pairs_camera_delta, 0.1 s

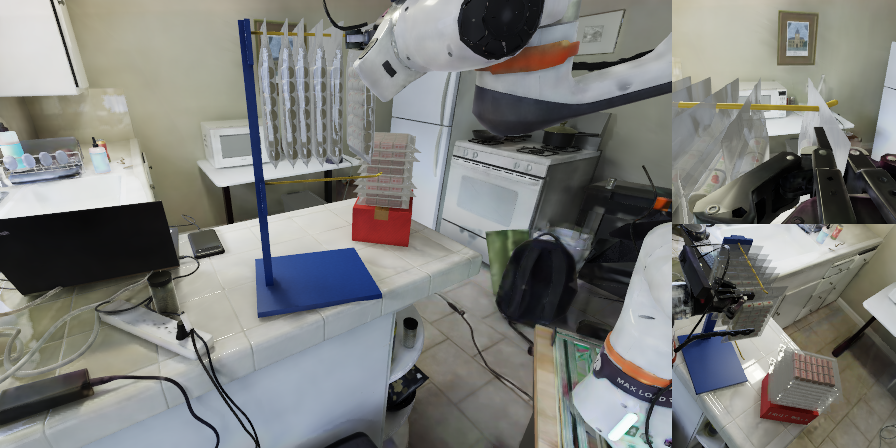R 57 -319 572, -25 -42 87, 97 -10 22, 5. Camera 466, 0 -91 -42

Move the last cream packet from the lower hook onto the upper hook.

position x=-22 y=-1 z=-3 rotation rx=-0.4 ry=-0.1 rz=+0.2 grip=-5
